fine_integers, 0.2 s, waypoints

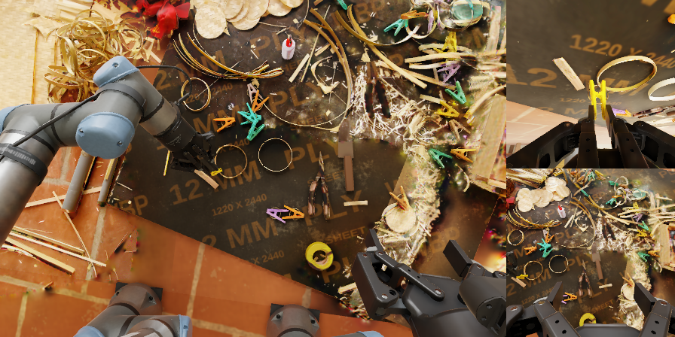R 374 -287 422, 48 -1 -88, -1 -100 1, 88. L 429 40 68, -51 -50 -70, 67 -74 5, 16. Camera 438 -109 763, 0 6 -100, 11 -99 -6
37386,-28706,42164,30346,-103,7747,8757,42904,4003,6840,24680,9148,-10182,1634

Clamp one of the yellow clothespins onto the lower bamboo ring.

37387,-28706,42165,30346,-102,7747,8760,42929,4006,6303,24820,9157,-10080,2521
